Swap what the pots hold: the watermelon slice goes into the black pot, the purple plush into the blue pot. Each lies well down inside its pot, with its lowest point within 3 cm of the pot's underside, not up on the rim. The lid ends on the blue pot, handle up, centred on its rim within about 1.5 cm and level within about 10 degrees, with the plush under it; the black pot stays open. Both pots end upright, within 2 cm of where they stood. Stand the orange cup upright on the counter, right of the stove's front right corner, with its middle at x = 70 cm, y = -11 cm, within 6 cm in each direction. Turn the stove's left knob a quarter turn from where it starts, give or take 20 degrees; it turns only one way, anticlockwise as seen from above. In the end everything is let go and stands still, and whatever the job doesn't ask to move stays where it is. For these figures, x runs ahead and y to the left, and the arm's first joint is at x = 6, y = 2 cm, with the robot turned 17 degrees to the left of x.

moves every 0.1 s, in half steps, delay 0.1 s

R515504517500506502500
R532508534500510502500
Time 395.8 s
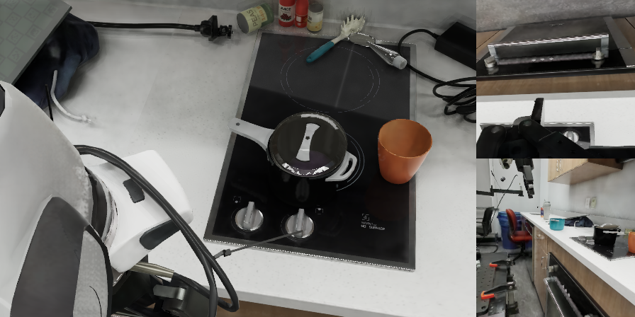C549 R475641320516597517405511529088e470563191

R551514555498516504500
R563516574498522506500
R569516583498524506500
R570516589496524506500
R570518593496524506500
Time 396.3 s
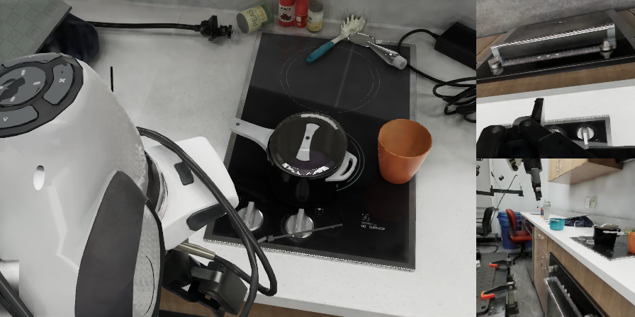C549 R485644329515598515408508539088e469557201

R570518595496526506500
R551512573498520504500
R551512573498518504500
R555510576498520504500
R565510582500524504500
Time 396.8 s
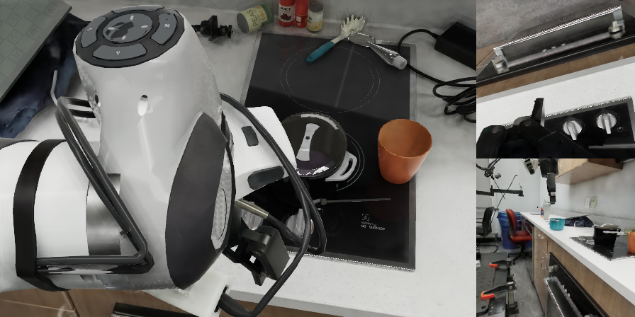C549 R494647340513599511413506549088e471550219

R572514589498526504500
R576518593498526504500
R576520595498526506500
R574520597498526506500
R576520597498526506500
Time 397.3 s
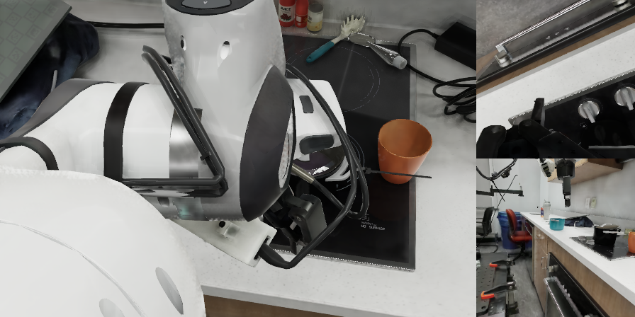C549 R506650353511599507421504561088e476548236

R576520597498526504500
R555514574500518502500
R555514572500518504500
R559512574500520504500
R569512581498524504500
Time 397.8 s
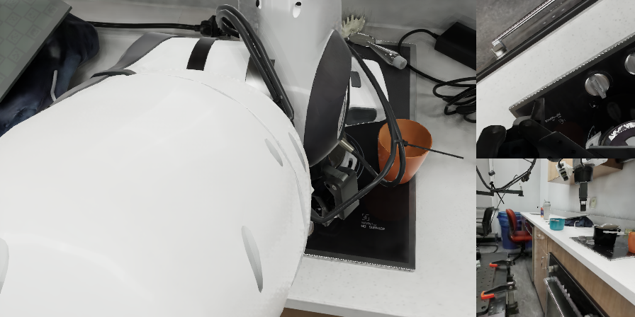C549 R516653365508600506429502570088e484549252

R575514587498526504500
R576518587496526504500
R576520587494526506500
R577518585494526506500
R577518585494526506500
